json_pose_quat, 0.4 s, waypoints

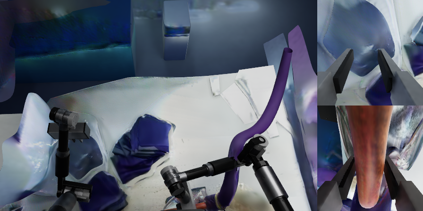R 157 -96 145, -13 -28 -95, 97 17 -18, 30. L 468 415 170, 0 0 -100, -3 -100 0, 27. Camera 57 46 1337, 44 -1 -90, -4 -100 -1
{"right": {"position": [0.157, -0.096, 0.145], "rotation": [0.040, 0.627, 0.764, -0.150], "gripper": 0.030}, "left": {"position": [0.468, 0.415, 0.170], "rotation": [0.002, -1.000, 0.013, 0.002], "gripper": 0.027}}

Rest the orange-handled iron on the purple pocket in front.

{"right": {"position": [0.156, -0.094, 0.135], "rotation": [0.040, 0.627, 0.763, -0.150], "gripper": 0.000}, "left": {"rotation": [0.001, -1.000, 0.014, 0.002]}}
